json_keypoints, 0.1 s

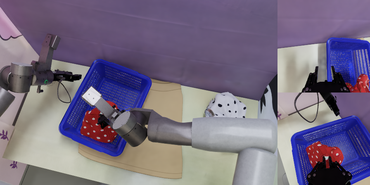R 334 198 161, 27 51 -82, 89 -46 1, 9. L 460 359 155, 49 -31 -81, -14 -95 28, 40. Camera 113 7 1063, 35 9 -93, 25 -97 0
{"right": {"points": [302.0, 136.8, 258.5, 321.5, 205.0, 160.6, 347.4, 191.6, 160.8]}, "left": {"points": [401.2, 396.6, 252.7, 456.0, 331.0, 163.4, 464.3, 387.7, 146.7]}}

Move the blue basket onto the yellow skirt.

{"right": {"points": [315.2, 138.6, 241.5, 338.8, 203.7, 143.0, 356.4, 194.3, 143.0]}, "left": {"points": [401.0, 396.8, 252.5, 455.8, 331.0, 163.3, 464.2, 387.9, 146.5]}}
